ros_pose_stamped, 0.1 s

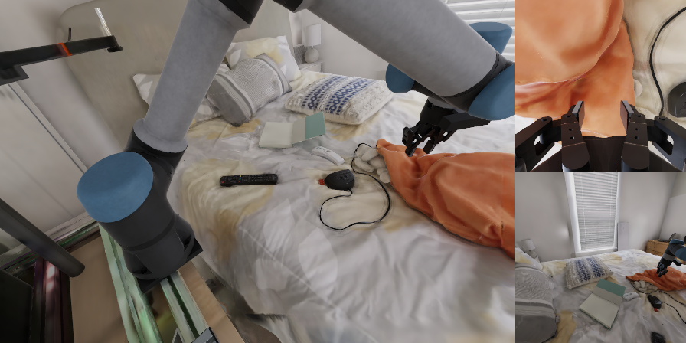R 693 -263 132, 14 11 -98, -81 59 -5, 43. Camera 35 -384 502, 45 65 -61, 77 -63 -12
pose: {position: {x: 0.6929, y: -0.2630, z: 0.1319}, orientation: {x: -0.454, y: 0.887, z: 0.016, w: 0.087}}
gripper: {position: 0.0427}

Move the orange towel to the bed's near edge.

pose: {position: {x: 0.7666, y: -0.3292, z: 0.1602}, orientation: {x: -0.374, y: 0.923, z: -0.070, w: 0.051}}
gripper: {position: 0.0426}
